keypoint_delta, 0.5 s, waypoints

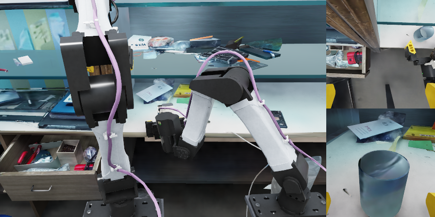R -3 503 749, -12 15 98, 99 -3 13, 93. L -164 243 650, -2 88 47, 100 1 2, 93. Camera 540, -1 51 86, 100 1 0

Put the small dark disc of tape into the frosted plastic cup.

R586471473491540485499543492 L500500500
